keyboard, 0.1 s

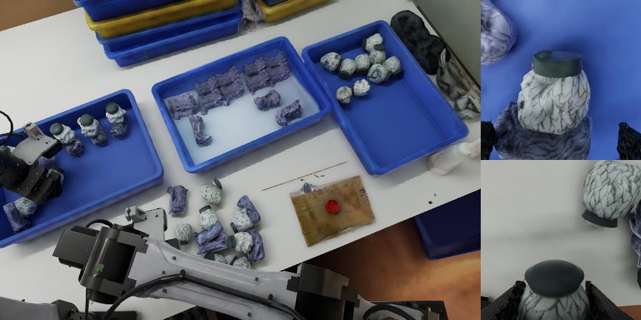R -150 633 14, 0 100 0, 97 0 22, 42. L -441 656 183, -1 100 1, 92 1 -40, 84. Camera 702, 0 94 35, 100 0 0

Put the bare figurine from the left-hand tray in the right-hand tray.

R> d12 r1 w8 x7 L> d4 r14 s1 q2 x6
